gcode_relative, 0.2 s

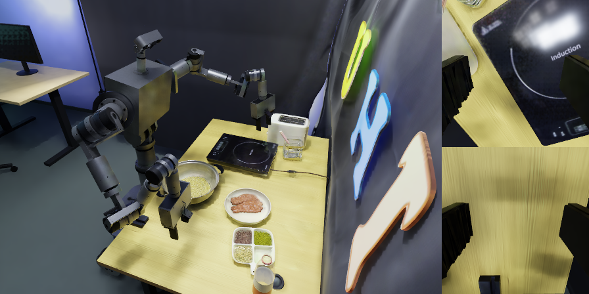R 347 -459 147, 2 -1 -100, -1 -100 1, 72. L 489 289 200, 11 5 -99, -49 -87 -10, 72. Camera 705 -1009 939, -28 78 -56, 94 34 0

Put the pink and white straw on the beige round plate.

T2 G91 G1 X20.6 Y2.1 Z1.9 A-0.2 B0.5 C3.1 S71.7
